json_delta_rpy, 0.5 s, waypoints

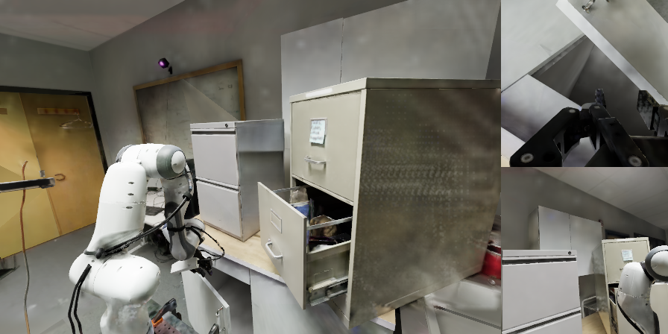R 408 118 -51, 34 -23 -91, -35 87 -35, 39. Camera -176 -565 690, 81 54 -23, 54 -84 -5

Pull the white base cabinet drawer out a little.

{"arm": {"position": {"x": 32.6, "y": 77.8, "z": 13.5}, "rotation": {"roll": -24.8, "pitch": -7.8, "yaw": 30.7}}}
